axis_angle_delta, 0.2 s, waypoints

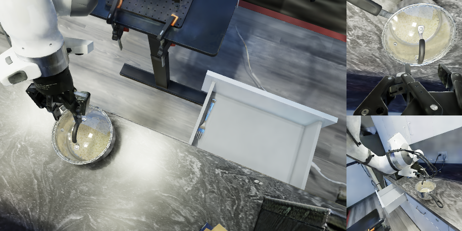R 600 -2 203, 42 8 -90, -17 98 0, 49. Camera 653 296 823, -23 -8 -97, -34 94 0

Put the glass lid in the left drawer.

position: -0.3 0.1 0.0; rotation: -0.97 0.24 -0.01 0.5; gripper: 4.9
